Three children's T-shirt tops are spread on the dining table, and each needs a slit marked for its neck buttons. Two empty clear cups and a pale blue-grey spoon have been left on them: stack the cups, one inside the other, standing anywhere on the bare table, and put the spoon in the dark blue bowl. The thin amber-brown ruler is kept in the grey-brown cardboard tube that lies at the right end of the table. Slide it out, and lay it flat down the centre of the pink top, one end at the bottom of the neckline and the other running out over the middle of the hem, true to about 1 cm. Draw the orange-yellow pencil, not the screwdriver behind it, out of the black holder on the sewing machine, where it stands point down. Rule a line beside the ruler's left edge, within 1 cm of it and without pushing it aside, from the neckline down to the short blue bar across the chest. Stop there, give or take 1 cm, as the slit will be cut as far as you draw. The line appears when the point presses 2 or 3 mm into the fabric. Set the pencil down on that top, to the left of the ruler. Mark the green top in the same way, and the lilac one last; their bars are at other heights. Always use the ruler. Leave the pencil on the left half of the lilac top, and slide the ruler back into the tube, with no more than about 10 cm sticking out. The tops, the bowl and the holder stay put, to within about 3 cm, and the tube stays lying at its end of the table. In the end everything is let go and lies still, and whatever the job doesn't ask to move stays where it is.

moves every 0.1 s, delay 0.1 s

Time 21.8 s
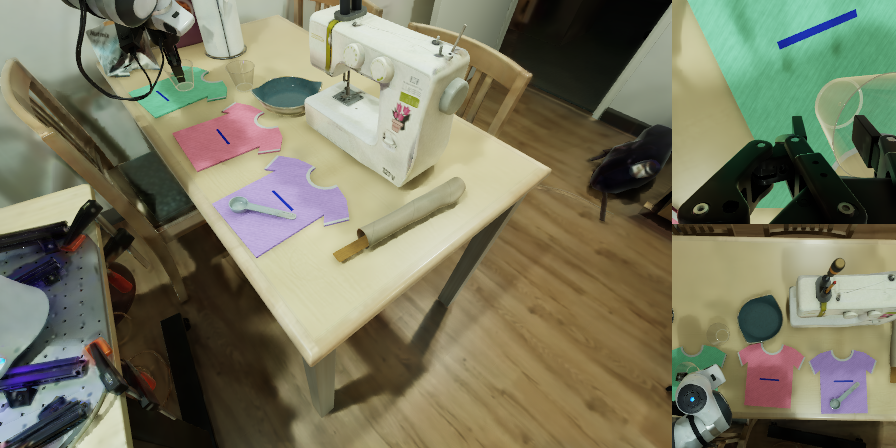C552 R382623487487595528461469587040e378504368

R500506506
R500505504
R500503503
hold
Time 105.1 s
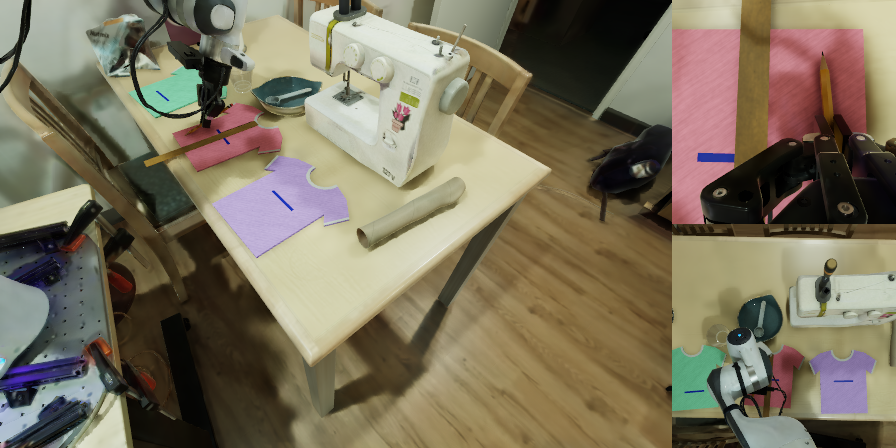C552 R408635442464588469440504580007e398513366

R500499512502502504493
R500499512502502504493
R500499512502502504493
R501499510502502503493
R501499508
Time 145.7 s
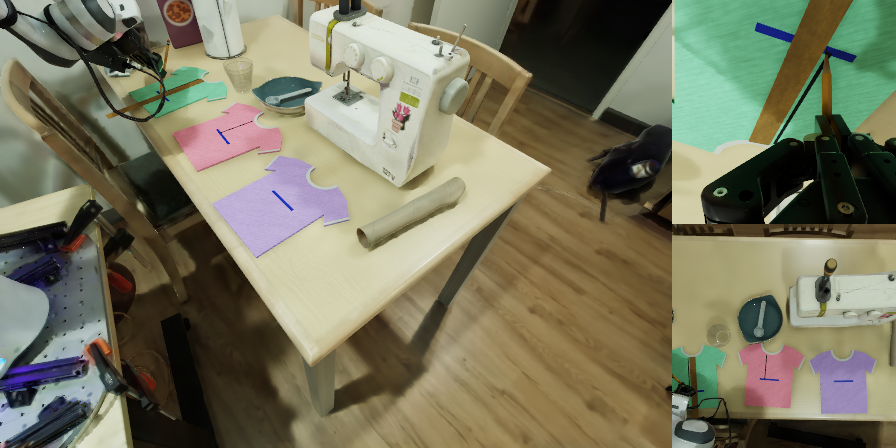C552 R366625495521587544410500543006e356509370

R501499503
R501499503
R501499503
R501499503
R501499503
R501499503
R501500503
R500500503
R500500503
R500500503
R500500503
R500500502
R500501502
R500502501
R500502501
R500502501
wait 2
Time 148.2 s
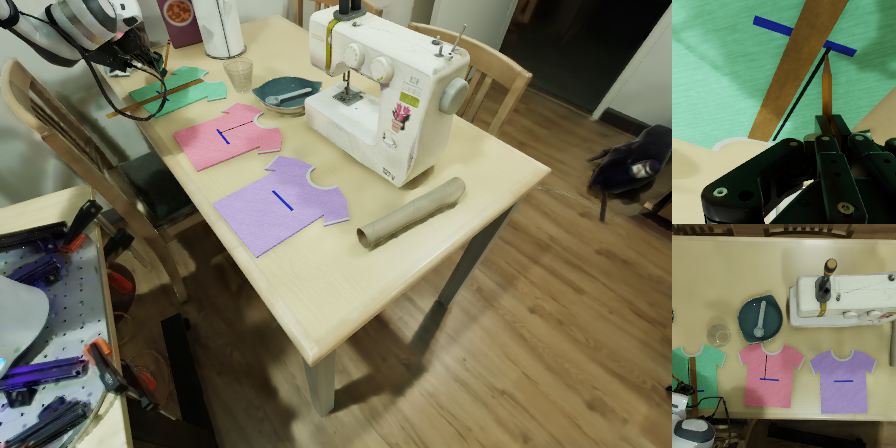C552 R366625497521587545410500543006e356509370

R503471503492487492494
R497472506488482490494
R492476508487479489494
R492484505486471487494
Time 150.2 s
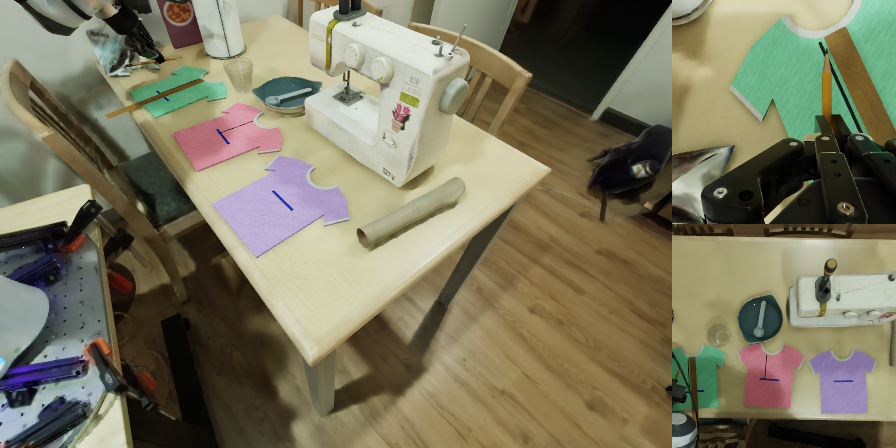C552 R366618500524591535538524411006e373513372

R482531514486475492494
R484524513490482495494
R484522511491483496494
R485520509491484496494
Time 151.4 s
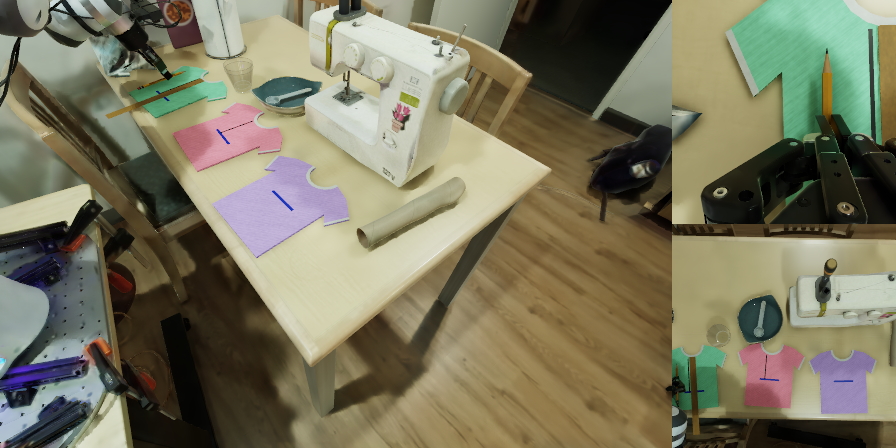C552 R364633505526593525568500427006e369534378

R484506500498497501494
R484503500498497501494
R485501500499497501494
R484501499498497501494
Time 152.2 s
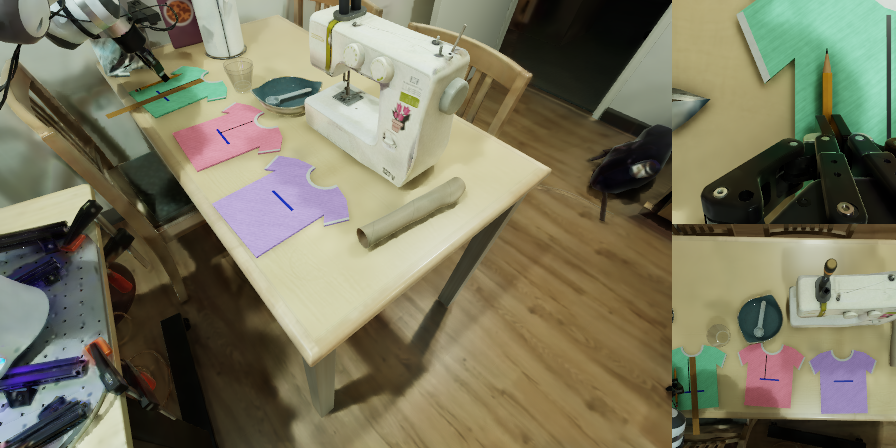C552 R361635505525594524570500429006e368536378

R501501500
R503501500
R503500500
R503500500
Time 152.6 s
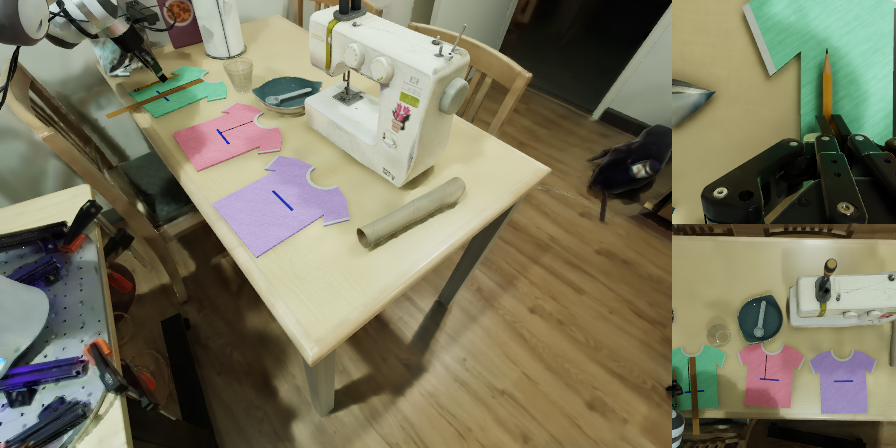C552 R359635505525594524571500429006e367537378

R502499500
hold
hold
hold
R501500499500500500518
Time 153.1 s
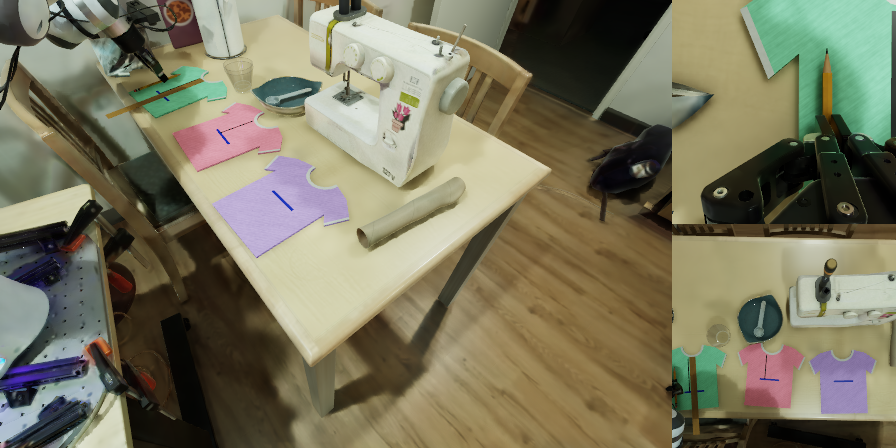C552 R360635505525594524570499429006e367537378

R500500499500500500518
R500500499500500500517
R500500499500500500509
hold
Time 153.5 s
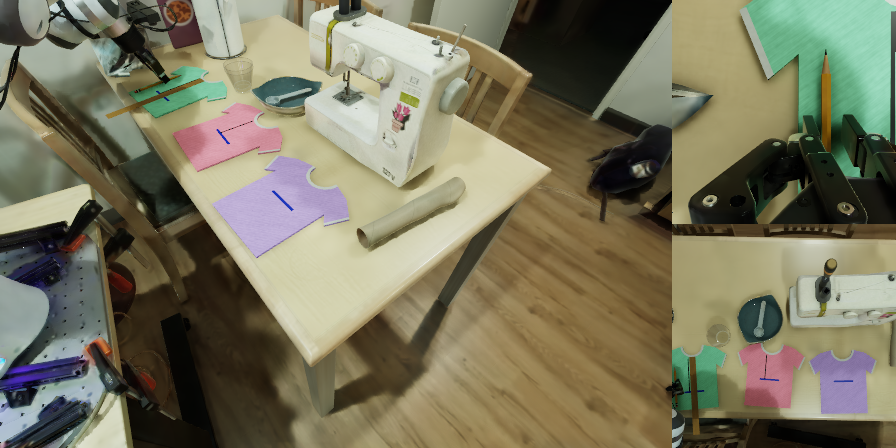C552 R360635505525594524570499429024e367537378

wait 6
R500495499
R500490500
R499480498501508504500
R498470496501516508500
R495468487500522510500
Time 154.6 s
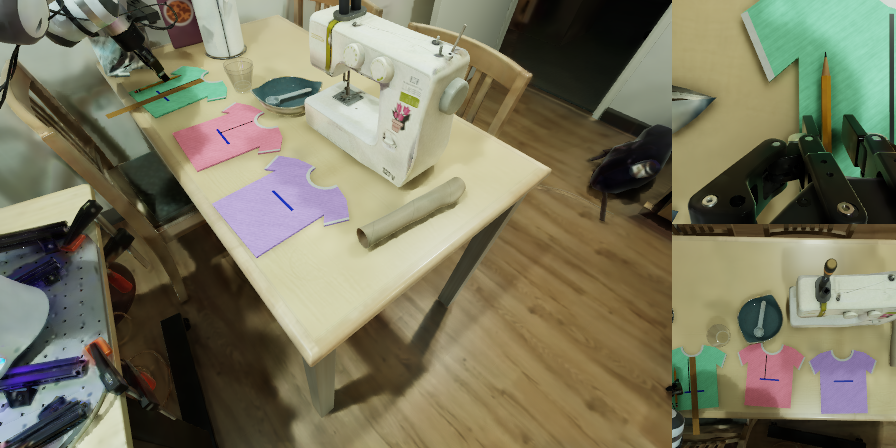C552 R360634505524594524570500428024e367537378

R491470477499525511500
R488479473498526511500
R488486472497527511500
R491492478500534510500
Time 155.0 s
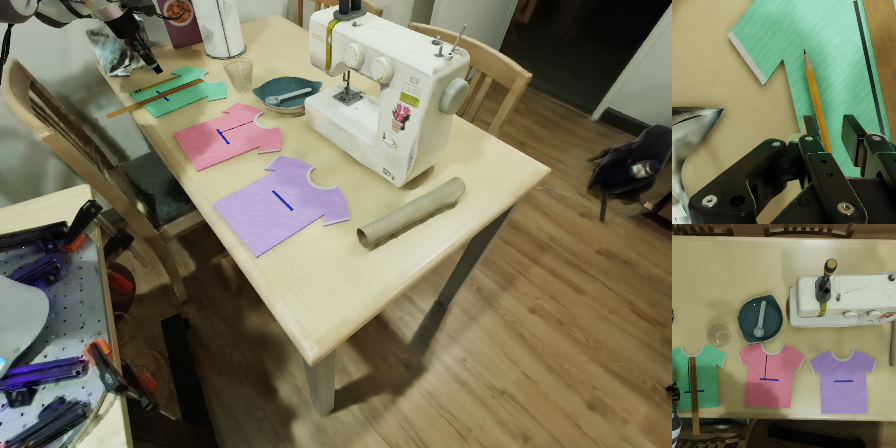C552 R359626502518596520549509413024e369529377

R494495484503541510500
R497497489506553510500
R499497493508562510500
R500496496509567509500
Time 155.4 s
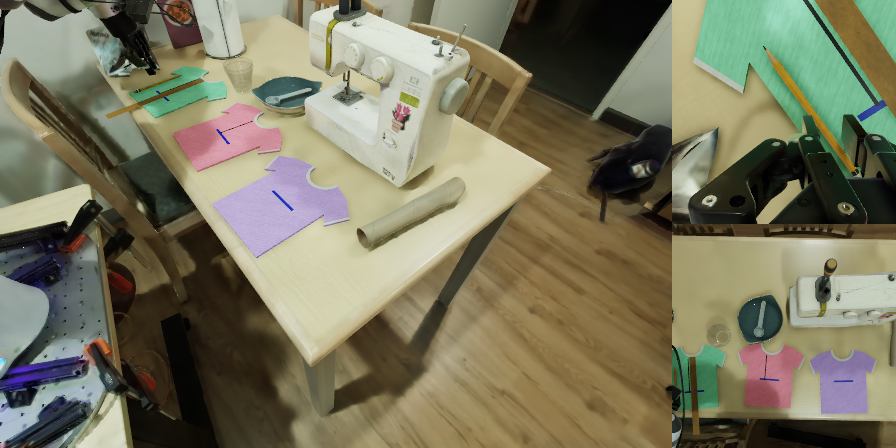C552 R357625498514598516506515401024e369525376

R498495498511569509500
R497495499511570509500
R497495499512571509500
R498495499512571509500
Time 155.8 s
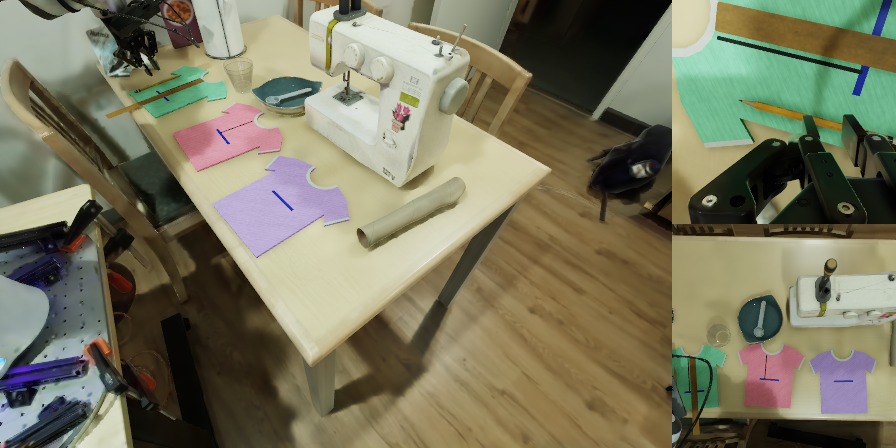C552 R357625498514598514439520424024e367524376

R498496499512571509500
R498496499511565508500
R498496499510558507500
R494498491506547507540
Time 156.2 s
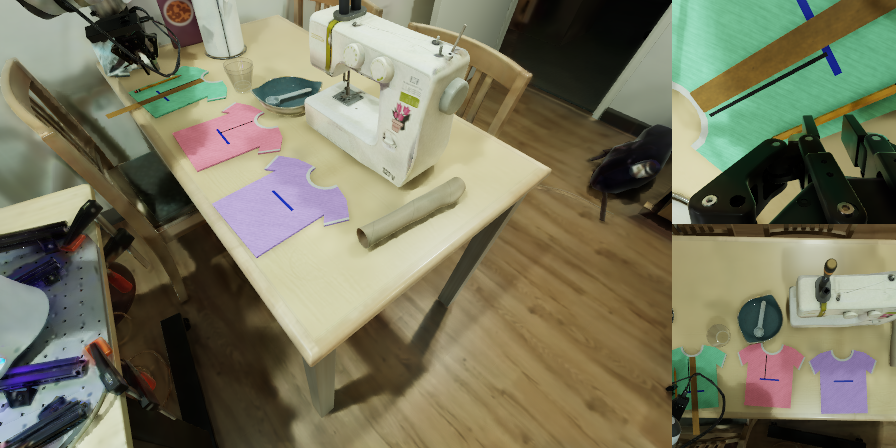C552 R357625498515598514403517484024e364523376

R491499483502538508540
R486502470500530507540
R483502461499525506534
R481502457498521505525
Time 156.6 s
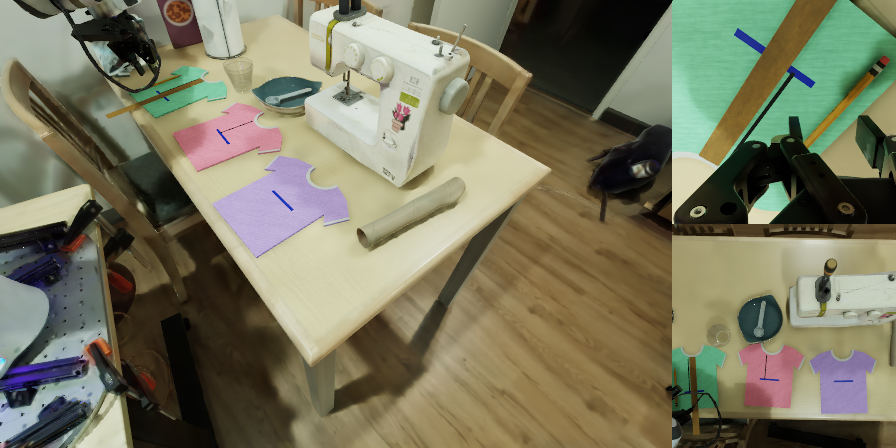C552 R355626496512599512402509519045e362521375

R480502452498520505516
R479501449497520505507
R481501450497519504500
R481501448497519503500
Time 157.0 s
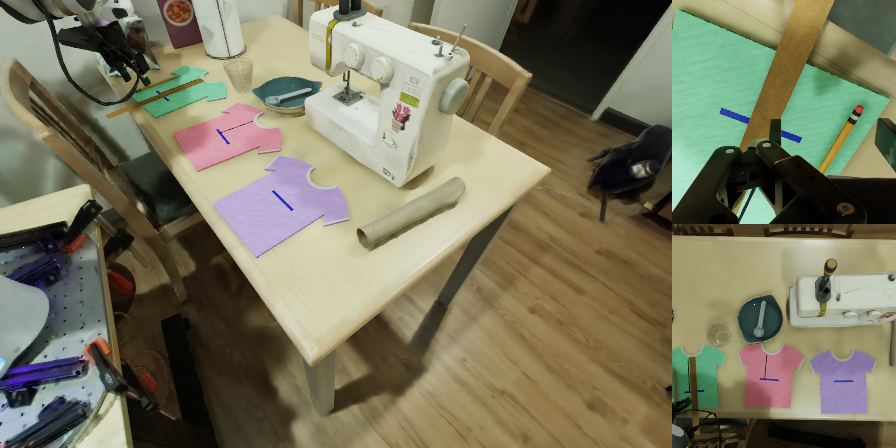C552 R350628485507599508408503539070e362513372

R481501448497519503500
R481501450497518503500
R483504456497519503500
R486505463497518503500
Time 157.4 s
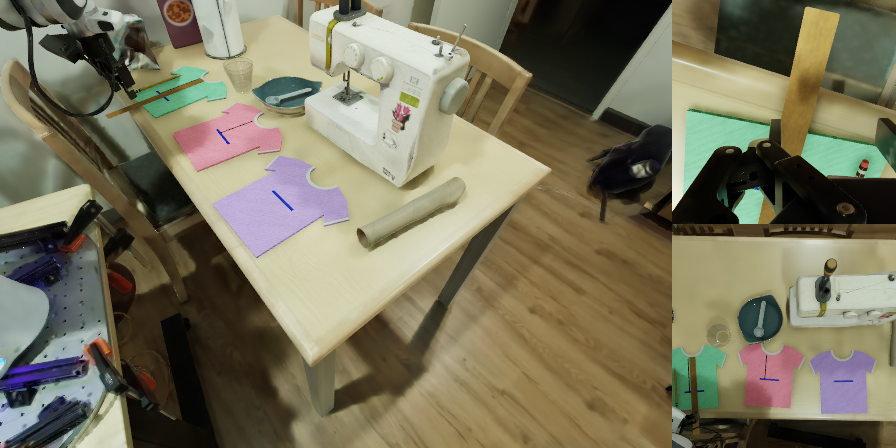C552 R344631471503600503418501557070e360504368

R488506471497516503500
R491505478498513502500
R493505486499509501500
R494506491500505500500
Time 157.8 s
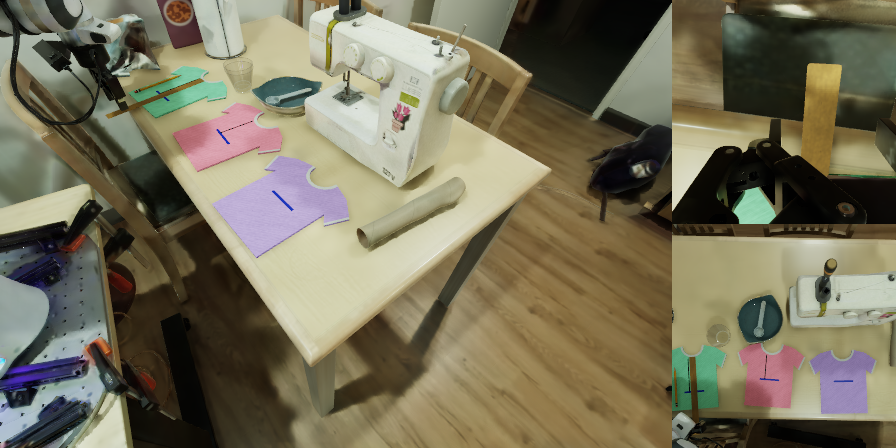C552 R342634463500600499428500569070e360501367

R494506494
R494507496
R494508497
R494510498
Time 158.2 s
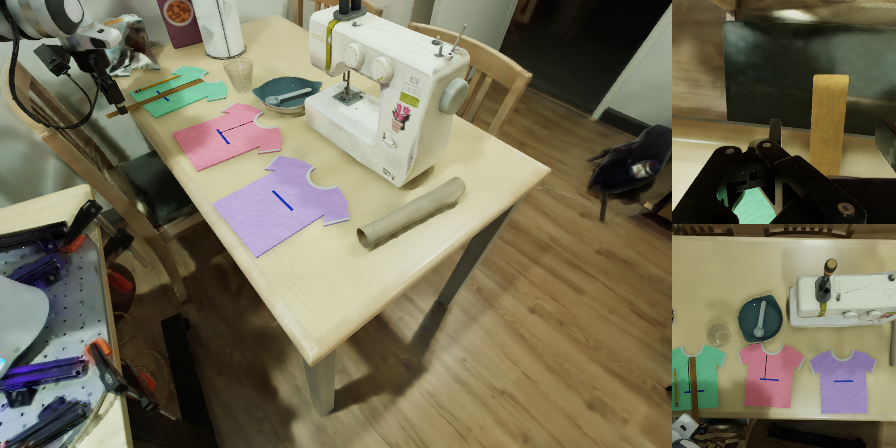C552 R342635461499600499429500571070e360501367

R494509499
R494508501
R493506501
R493505502
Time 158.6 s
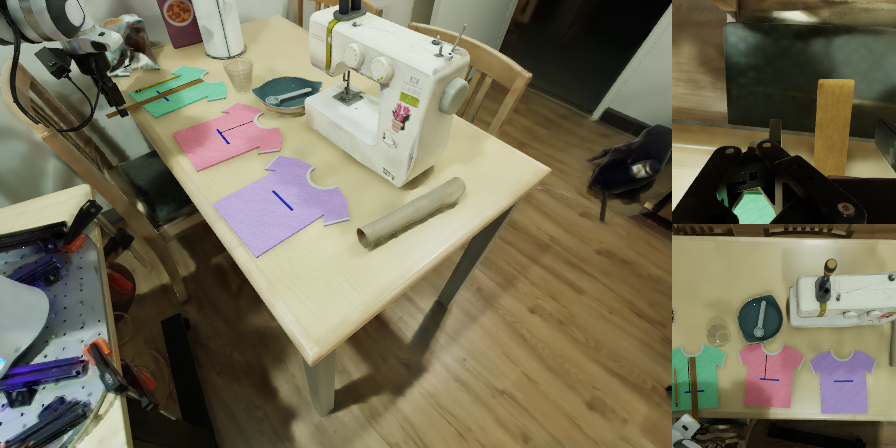C552 R342637460499600499429500571070e360502367

R493504502
R494504502
R495504502
R497503502
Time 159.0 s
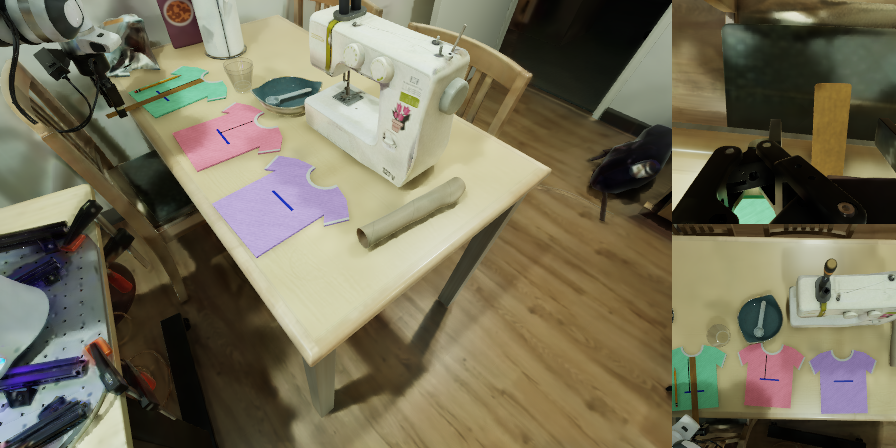C552 R341637460499600499430500571070e359502367

R499502502
R501500503
R501500503
R501499503
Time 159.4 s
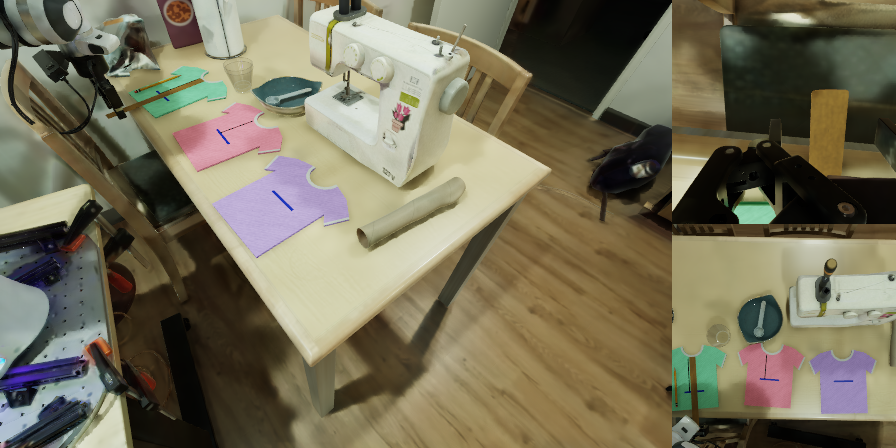C552 R340638460500600499430500571070e359502367

hold
hold
hold
hold
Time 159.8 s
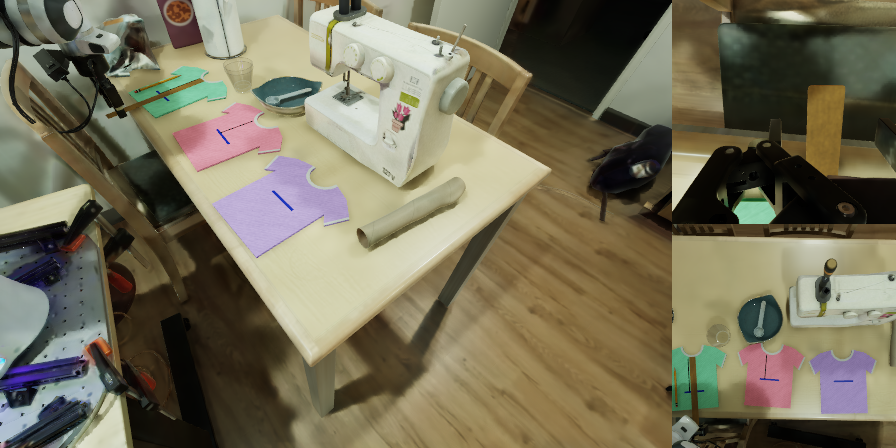C552 R340638461500600500430500572070e359503367

hold
R500500499500500499460
R500500499500500499460
R500500499500500500460
R500500499499500500460
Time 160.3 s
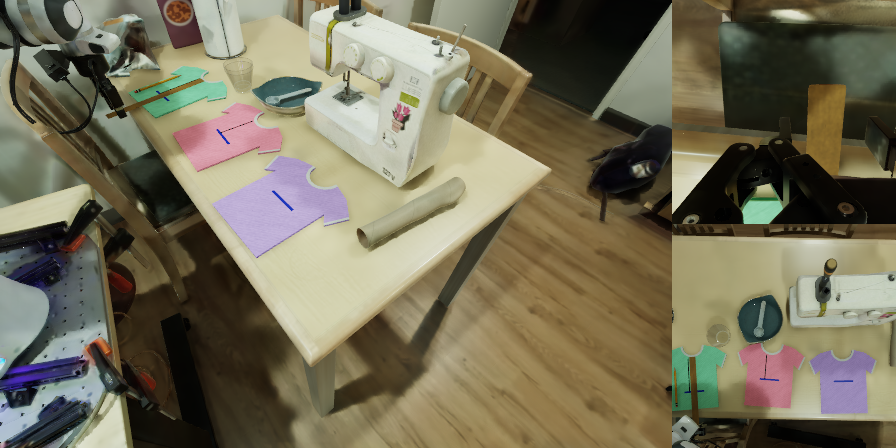C552 R340638461500600500430500571053e359503367

R500500499499500500460
R500500499499500500461
R500500499500500500471
R500500499500500500475
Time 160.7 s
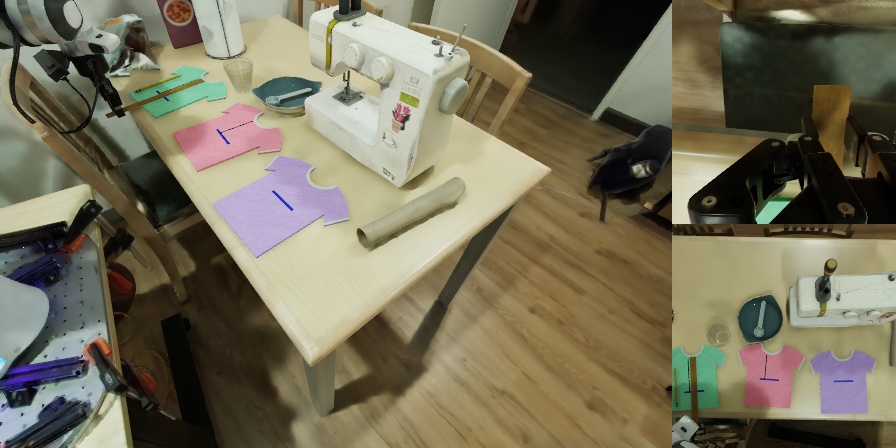C552 R340638461500600500430500571025e359503367

R500500499500500500475
R500500499500500500475
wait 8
R500493499
R500487499
R506479491
R512472483
R521474470
R529479460
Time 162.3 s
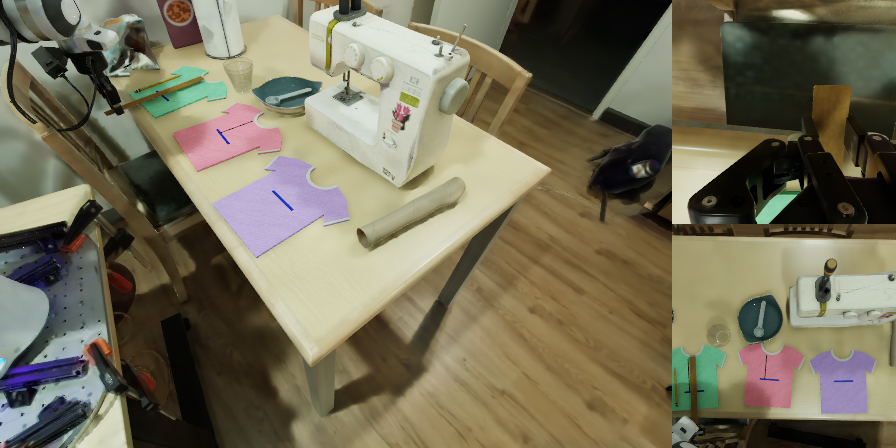C552 R341636460500600500430500572025e359500366

R534484454
R527488464
R526490463501499501490
R526491463
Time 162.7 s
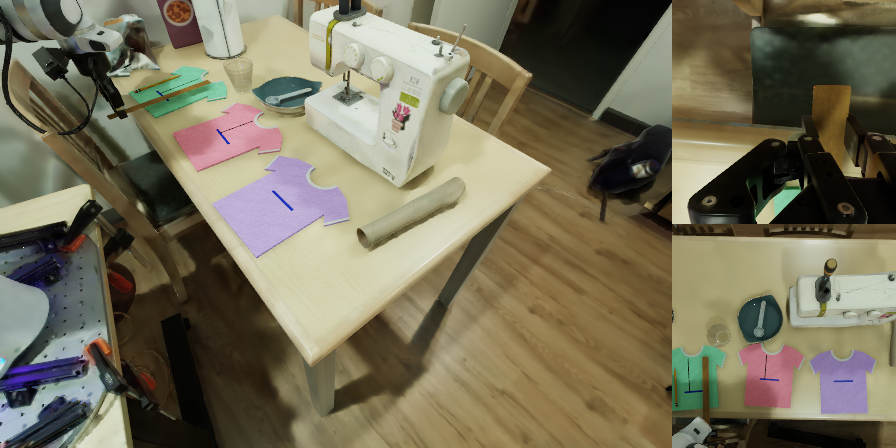C552 R348633451501600498432502573025e362493362

R529491459
R523491467502498501490
R525490466503498501490
R526490464503498501490
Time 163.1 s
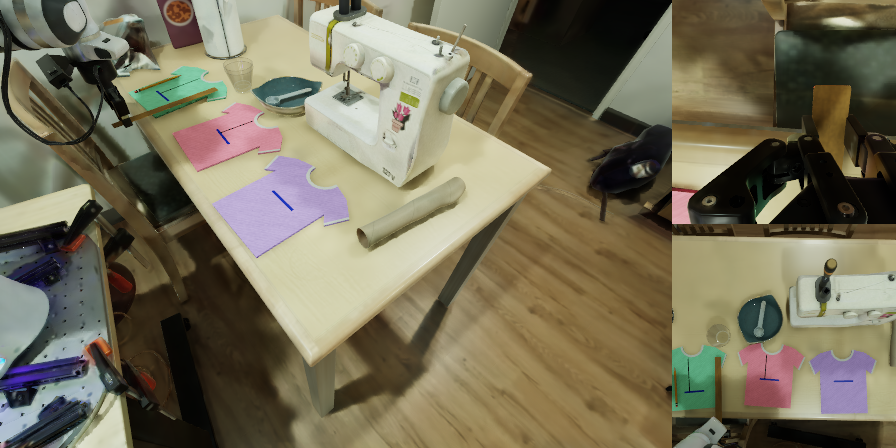C552 R356633441501600497432502574025e365488357

R529490460502498501490
R523490467
R524490467502498501490
R525490465503498501490
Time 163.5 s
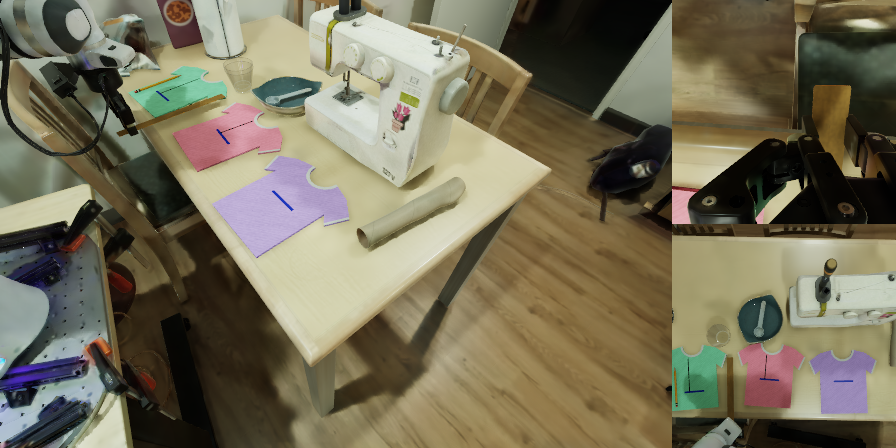C552 R363633431501600497433503574025e368483353

R529491461503499501490
R523491468503499501490
R524490467503499501490
R525490466503498501490
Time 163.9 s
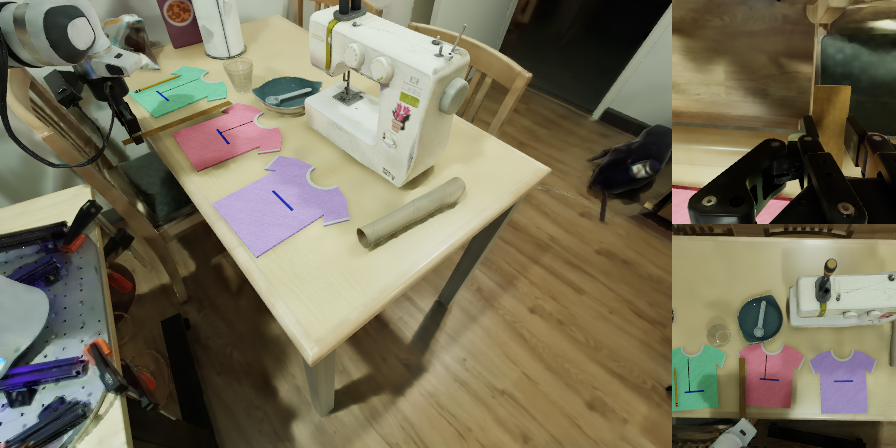C552 R370633423501600497433502574025e370480349

R528491461503498501490
R523491469
R524491468
R525491467
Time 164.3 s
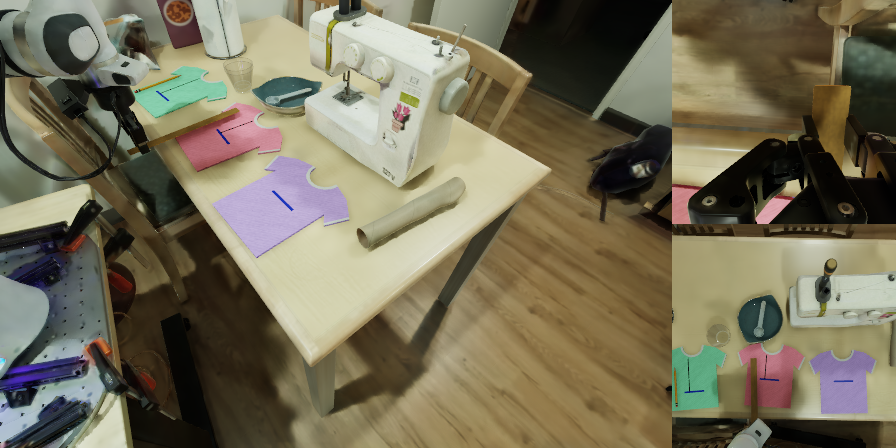C552 R378633413500600497433502574025e373477345

R528491462503499500490
R523491470
R523491469
R524491467
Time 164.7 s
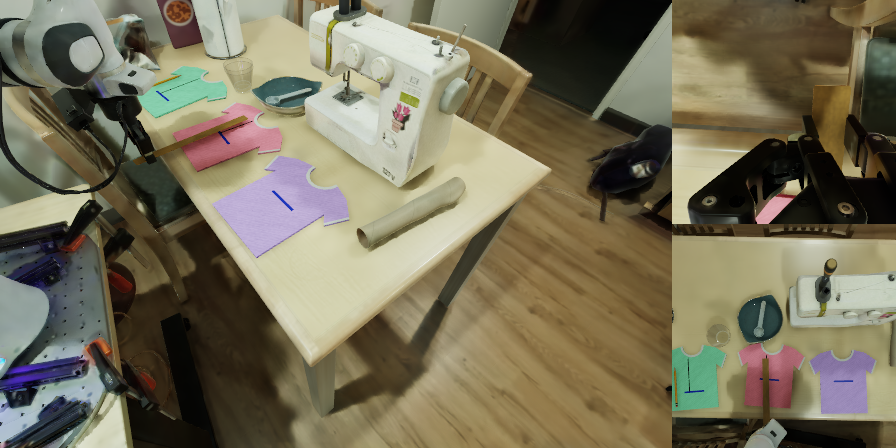C552 R384633405501600497433502575025e376475341

R528491462503499501490
R523491470
R525491469
R525491468
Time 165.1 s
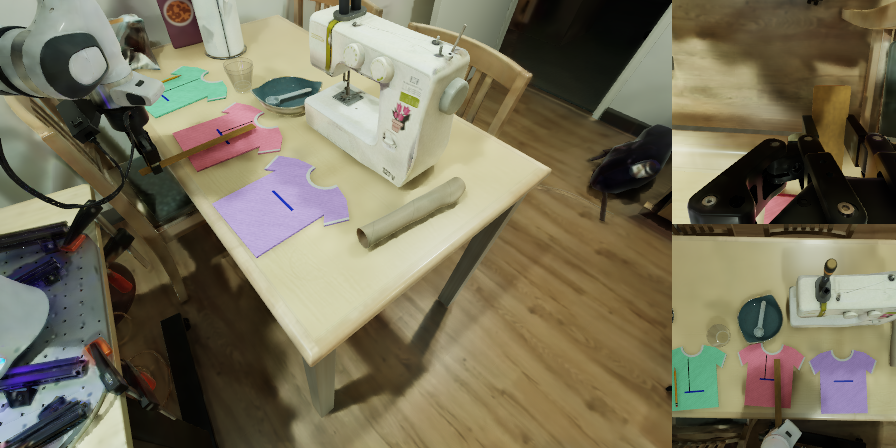C552 R391633396500600497434502575025e378473337

R528492463
R522492471
R523492469503500500490
R525492468
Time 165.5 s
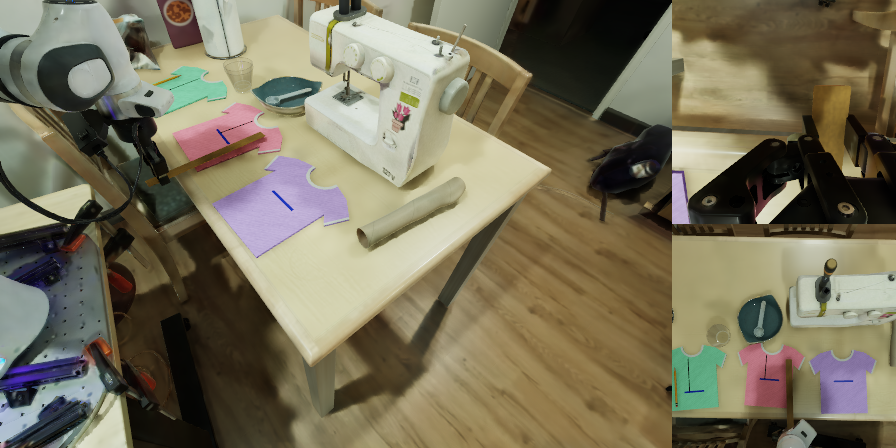C552 R399633386499600497434502575025e381471333

R528492463
R523492471503500499490
R524492469503500499490
R525492468503499499490
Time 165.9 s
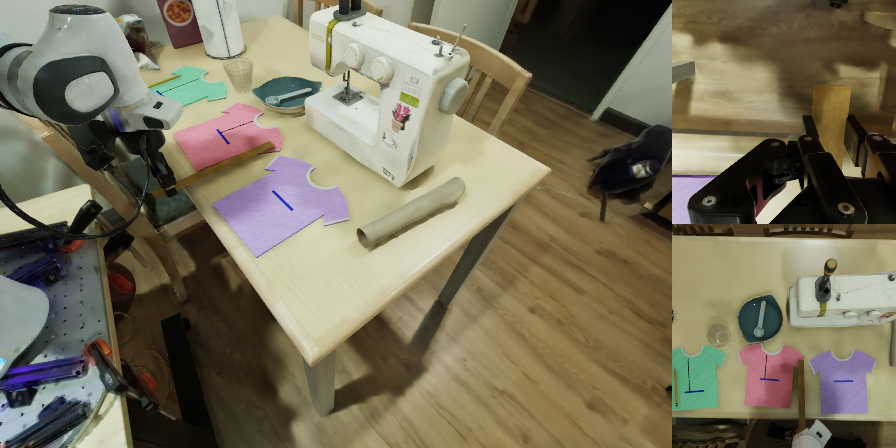C552 R406633377499600497435502576025e384470330

R529492463503499499490
R524492471503499499490
R525492470503499499490
R526493468503499499490
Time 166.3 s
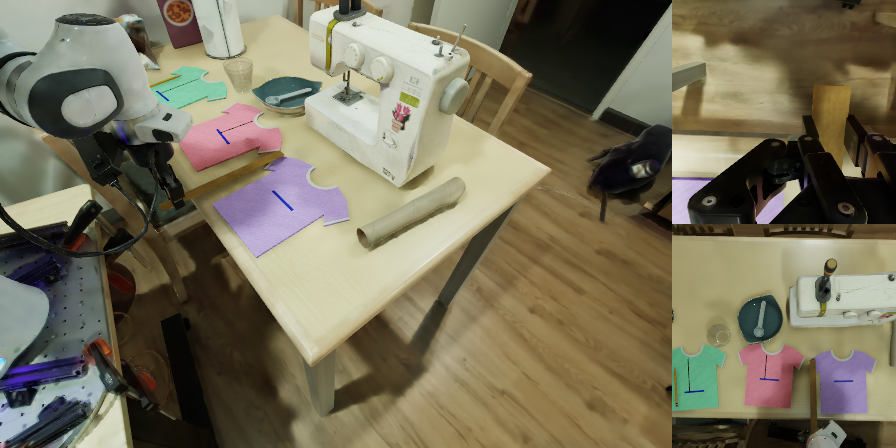C552 R413633368499600497435502576025e386469326

R529493463503500499490
R524493470503500499490
R524493469503500498490
R525493469503499498490
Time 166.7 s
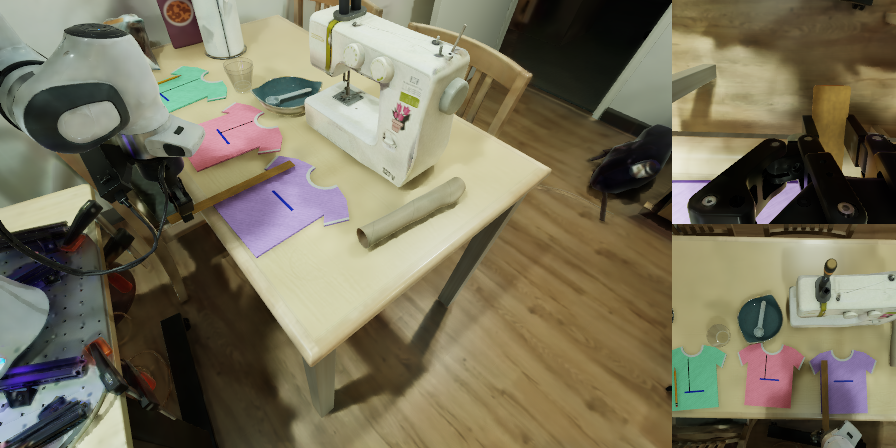C552 R419633359498600497435501576025e389468323

R526494468503499498490
R523494471503499498490
R520496475503499498490
R516498479503499498490
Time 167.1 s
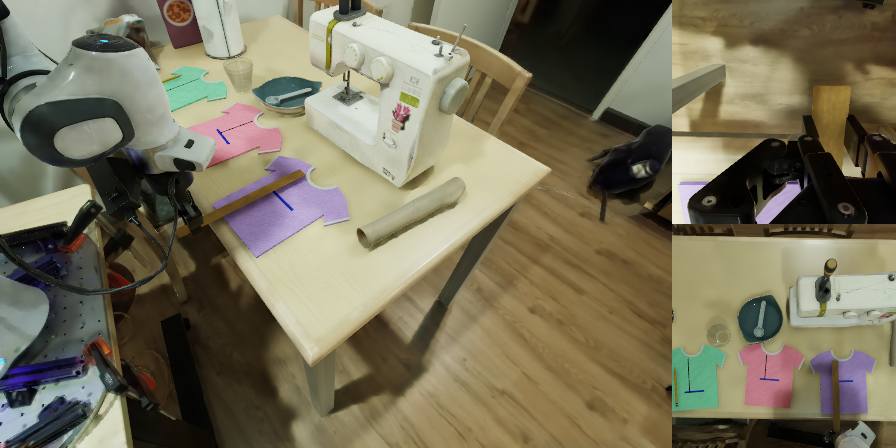C552 R427633350498600498436501577025e392468319

R514500482502499498490
R512501485
R509501489
R507504492
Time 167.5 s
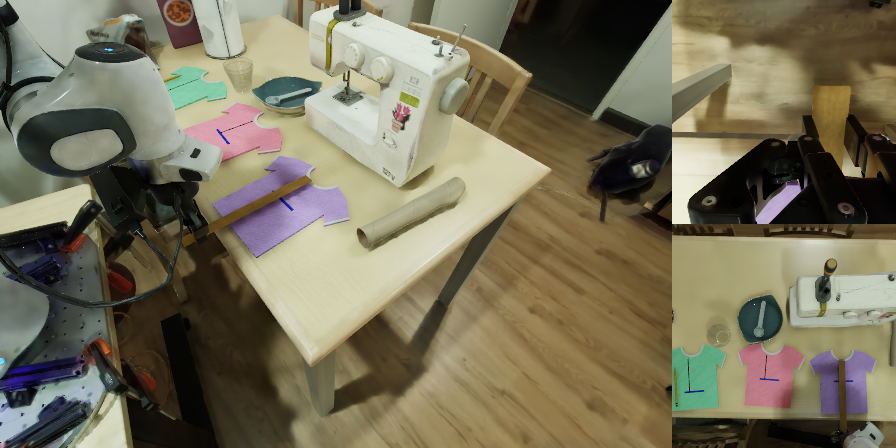C552 R430633346499600498436501577025e393468318

R505507494
R505509495
R504511495
R505511496
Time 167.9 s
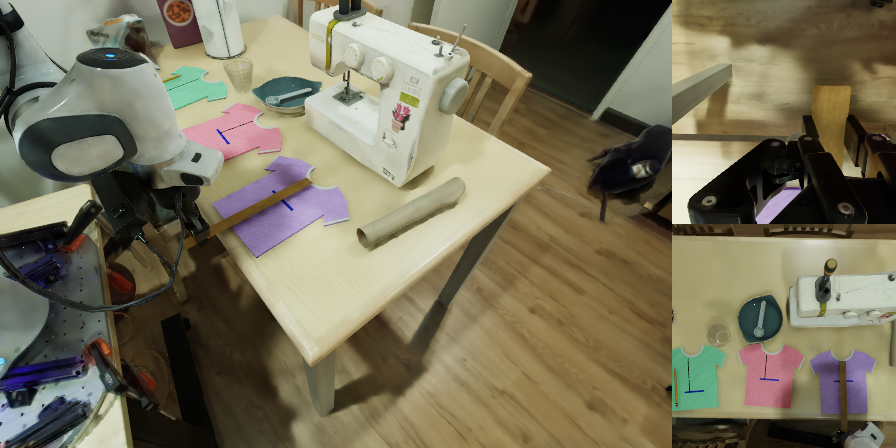C552 R430634345499600498436501577025e395469318

R506508496
R507505497
R508503498
R508501498
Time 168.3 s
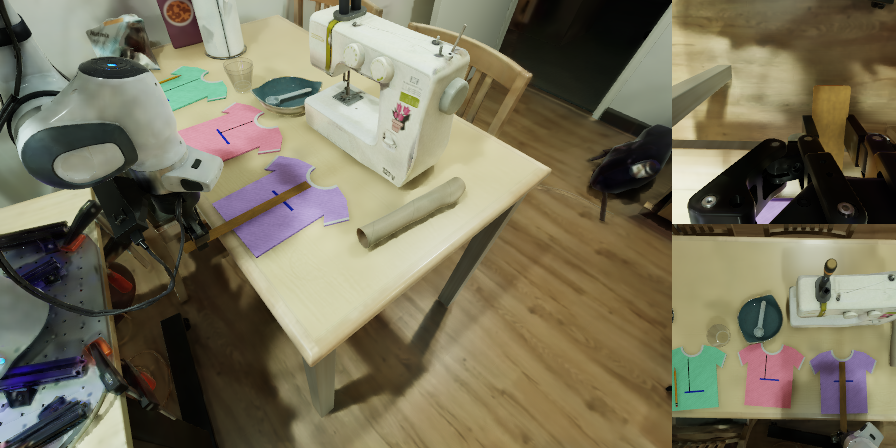C552 R430637344499600498436501577025e397470320

R508501498
R507501498
R504501499
hold
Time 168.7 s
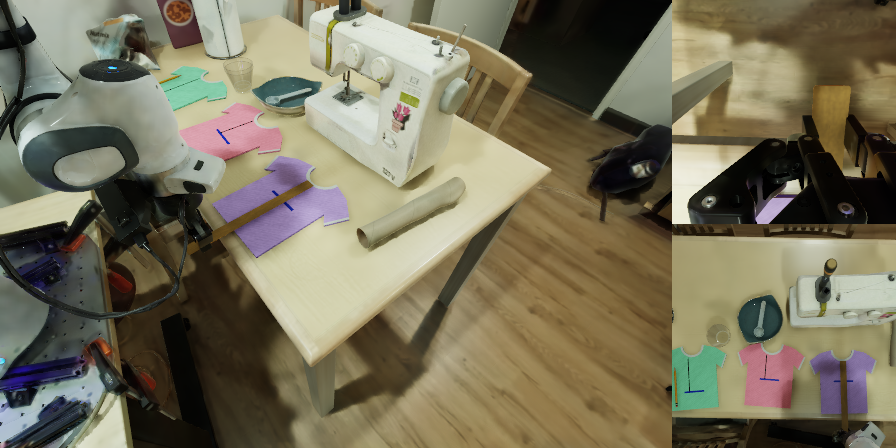C552 R431637344500600499435501576025e398471320

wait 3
R499499502
R499499502
hold
hold
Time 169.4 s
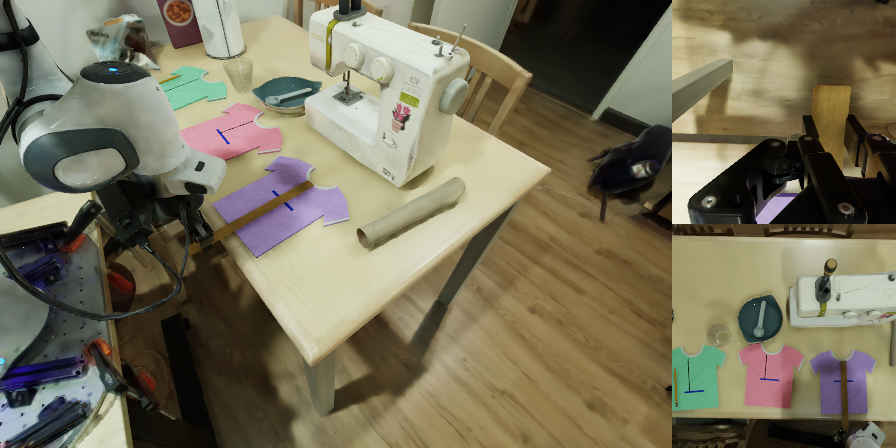C552 R432637344500600499435501576025e399471320

hold
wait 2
R500499500500500500521
R500499500500500500521
R500499500500500500521
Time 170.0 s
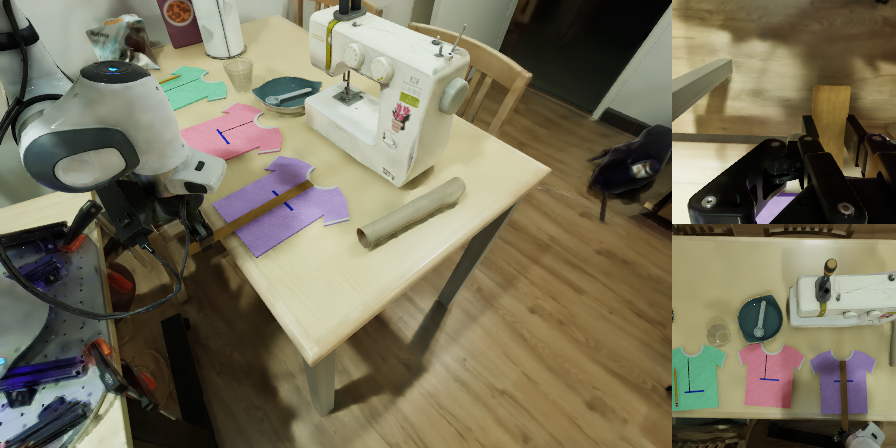C552 R432637344500600499435500576025e398471320

R500499500500500500514
R499499500500500500505
hold
hold
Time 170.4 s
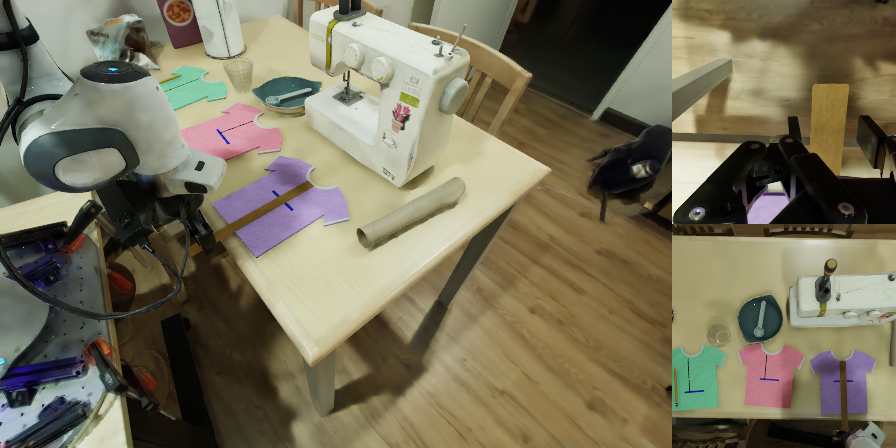C552 R432637344500600500435500576046e398471320

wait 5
R499491499
R499483499
R497472504501492500500
R493464508502484499500
R487469519502478497480
R483478526502476497480
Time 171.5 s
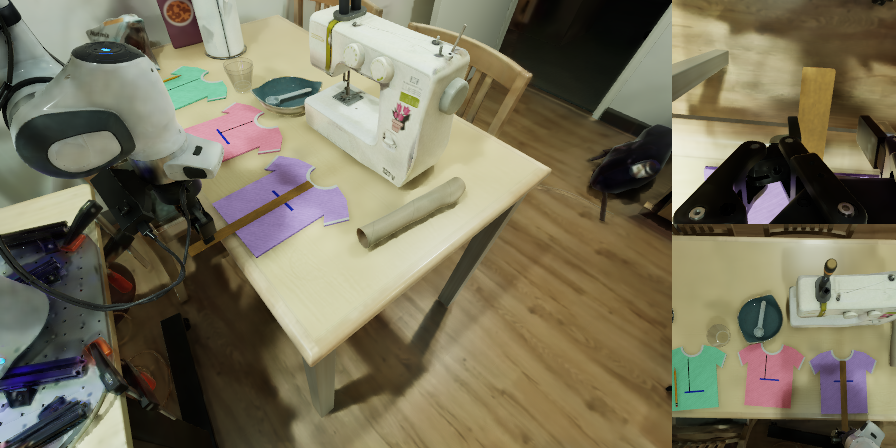C552 R432633347500600501431500572046e394468317

R484488520501482498483
R482496524500481498492
R482500529500478497500
R486501524500482498500
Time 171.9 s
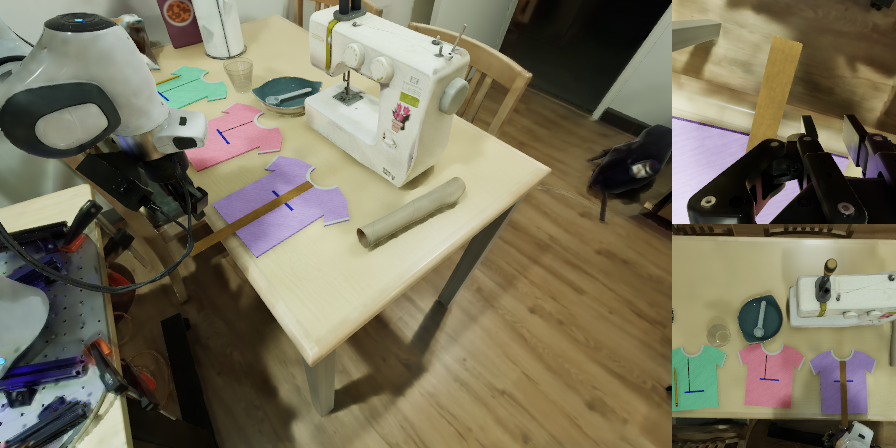C552 R427627356504600504416501554026e386465314

R487501530501483497500
R488501535501481496500
R491502530501485497500
R489503533501484497500
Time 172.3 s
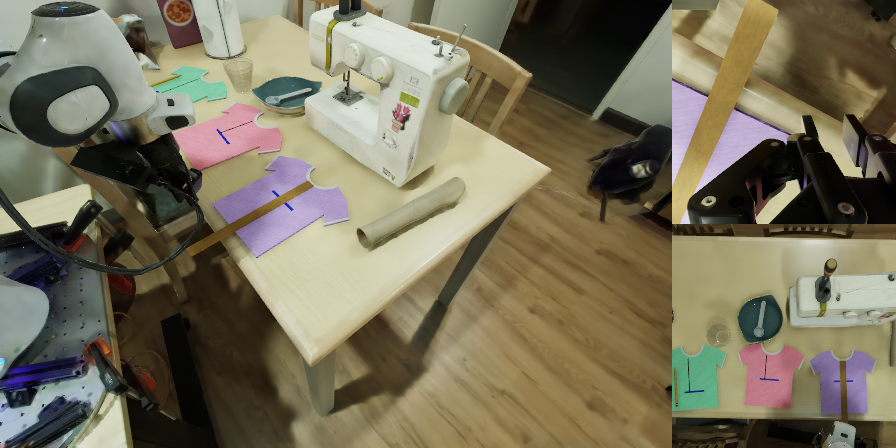C552 R422626363506600505407503538026e385465316

R488505537501481497500
R492506530501485497500
R490508534501484497500
R489508537501481497500
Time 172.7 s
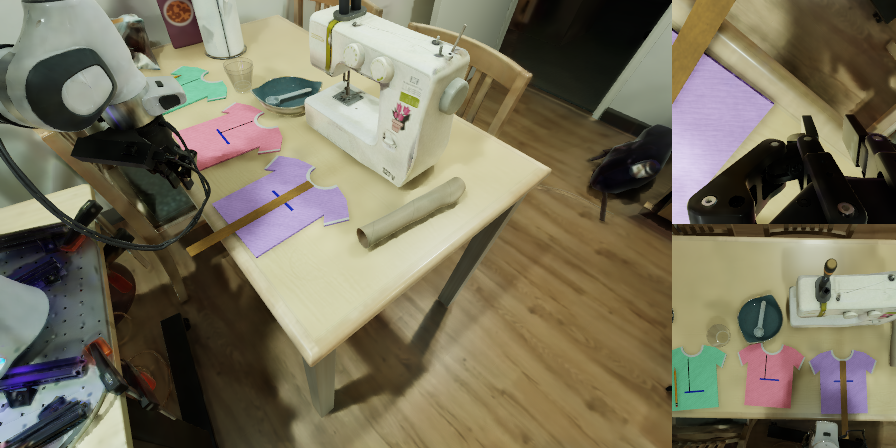C552 R417624373508599507402506520026e384465318

R492508531500485497500
R490508534500483497500
R489509537500481496500
R492509530500485497500
